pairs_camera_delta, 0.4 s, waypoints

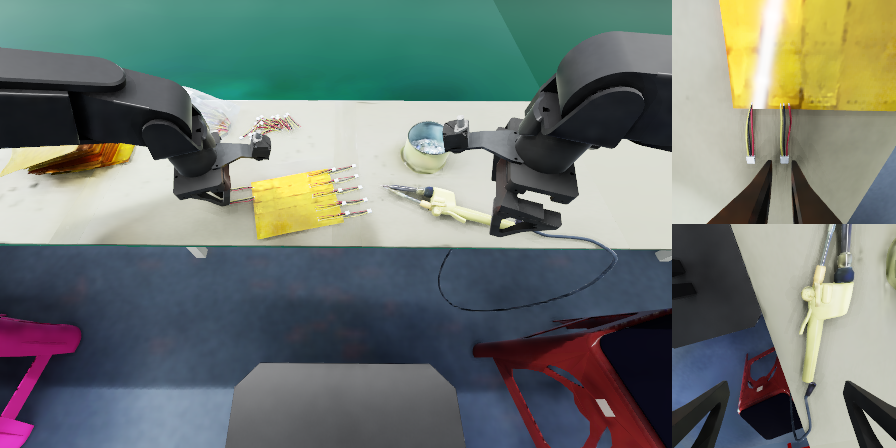R 217 -30 396, -3 51 86, 28 -82 49, 89. L -189 -45 497, 7 48 87, 24 84 -48, 15. Base. Camera 426, 0 -50 -86

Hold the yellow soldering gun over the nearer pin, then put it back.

R: position x=+10 y=+0 z=+18 rotation rx=-0.2 ry=+1.4 rz=+0.3 grip=-18 | L: position x=-14 y=-12 z=-36 rotation rx=+0.3 ry=+0.1 rz=-0.5 grip=-1 | base forward=+0 left=+0 turn_left=+0.0
